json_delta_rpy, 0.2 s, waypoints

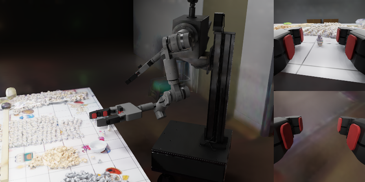R 701 -420 -40, 74 -3 -68, 1 -100 5, 106. L 516 590 36, 65 76 -1, 76 -65 -6, 106. Base. Head 52 37. Camera -346 2121 855, 34 -88 -34, -93 -36 0

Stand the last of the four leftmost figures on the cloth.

{"right": {"position": {"x": -0.2, "y": 0.1, "z": 0.7}, "rotation": {"roll": 0.0, "pitch": 0.0, "yaw": -0.2}}, "left": {"position": {"x": -16.9, "y": -19.7, "z": 43.2}, "rotation": {"roll": 0.4, "pitch": 0.5, "yaw": 0.1}}, "head": {"pan": -0.1, "tilt": 0.1}}
